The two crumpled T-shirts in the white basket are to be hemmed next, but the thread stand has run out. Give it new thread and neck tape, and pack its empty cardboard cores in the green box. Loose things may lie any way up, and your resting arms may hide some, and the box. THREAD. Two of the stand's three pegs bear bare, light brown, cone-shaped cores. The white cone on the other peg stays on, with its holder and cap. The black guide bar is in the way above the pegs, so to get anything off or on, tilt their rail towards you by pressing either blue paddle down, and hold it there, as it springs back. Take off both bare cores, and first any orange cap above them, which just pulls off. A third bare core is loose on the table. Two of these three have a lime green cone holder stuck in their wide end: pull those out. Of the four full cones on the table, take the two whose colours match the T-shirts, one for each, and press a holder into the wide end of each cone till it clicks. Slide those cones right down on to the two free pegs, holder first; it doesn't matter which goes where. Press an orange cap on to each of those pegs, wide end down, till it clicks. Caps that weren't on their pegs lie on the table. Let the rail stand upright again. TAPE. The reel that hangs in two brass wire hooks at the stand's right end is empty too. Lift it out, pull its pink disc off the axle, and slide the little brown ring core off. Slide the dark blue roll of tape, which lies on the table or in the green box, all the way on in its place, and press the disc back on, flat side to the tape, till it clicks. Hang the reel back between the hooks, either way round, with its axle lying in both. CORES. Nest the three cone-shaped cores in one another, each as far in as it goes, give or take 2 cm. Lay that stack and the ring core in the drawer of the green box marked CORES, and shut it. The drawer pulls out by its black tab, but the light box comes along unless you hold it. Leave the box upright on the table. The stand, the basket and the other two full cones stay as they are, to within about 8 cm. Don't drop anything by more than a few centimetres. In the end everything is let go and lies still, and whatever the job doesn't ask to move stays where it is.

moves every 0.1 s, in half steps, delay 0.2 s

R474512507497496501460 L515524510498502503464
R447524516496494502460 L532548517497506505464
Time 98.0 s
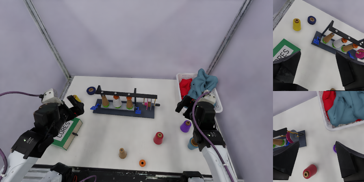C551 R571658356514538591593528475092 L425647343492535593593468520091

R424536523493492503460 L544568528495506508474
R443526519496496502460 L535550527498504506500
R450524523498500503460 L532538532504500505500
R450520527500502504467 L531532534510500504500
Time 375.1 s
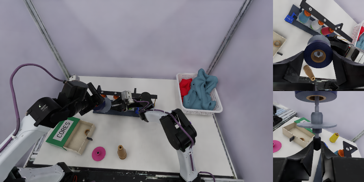C551 R463661352404484479485465592017 L456638344510561578584452526072

L512516510
L511510509
L507508507
L507508504
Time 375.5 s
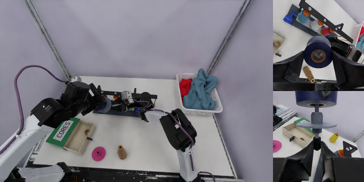C551 R463661352404484479485465592017 L457640345511561579584452526072

L507508504
L507508504
L505508503
L503504502
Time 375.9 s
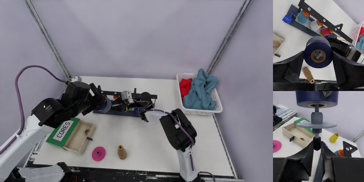C551 R463661352404484479485465592017 L458641346510561578584452526072

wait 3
L499502502497498501490
L499506502
L500510504496498502490
L501510506
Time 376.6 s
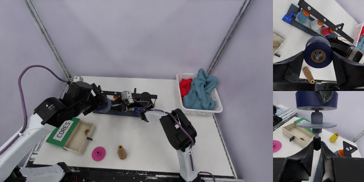C551 R463661352404484479485465592017 L458642346510562578584453527072

L501512506495500504490
L503514507495500504490
R499496497 L506516506497500501490
R499494497502498501490 L507518504501502498490
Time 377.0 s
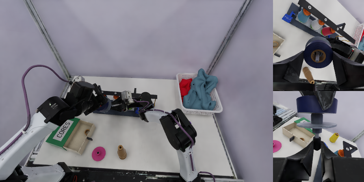C551 R463661352404484479485465592017 L459644347509564577585455528072

R498490496 L507518504503502495490
R497484493505498503490 L508520503
R495476492507498504490 L506512499500502496490
R493468489510498506490 L506516499498502499490
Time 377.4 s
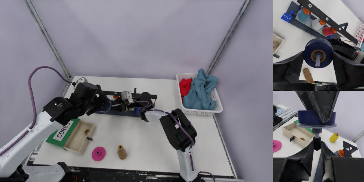C551 R463661352403485479485465593017 L460647349509564577585455528072

R494464487512498507490 L506516499
R494466487512498507490 L505516496
R494464487512496507490 L505514496
R495468490510498506490 L505512496
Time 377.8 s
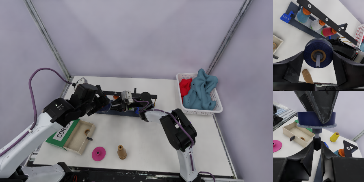C551 R463662352403485479485465593017 L460648349509563577584454528072

R495474492508498505490 L504508498
R499480494507498504490 L504504498498502499490
R499484497505500503490 L502502497
R501488498 L502500497
R501486498
R501488498
R499486497
R499486497
R501486498
R501486498
R499486497
R499488497
R501488498
R499488497
R499488497
R501488498
R501488498
R501490498
R498490499
R498490499
R498490499
